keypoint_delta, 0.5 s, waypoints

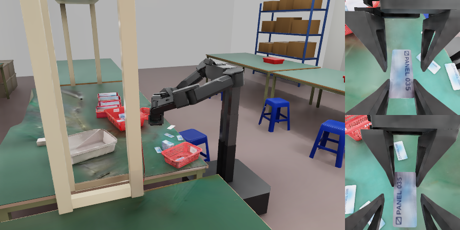R -111 673 1712, 3 73 -68, -100 -2 -7, 55. L -113 676 1677, -3 66 75, 100 -1 5, 34. Camera 807, 0 34 94, 100 0 0

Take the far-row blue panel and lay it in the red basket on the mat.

R498478533523497499481498495 L531483454463500503486501490
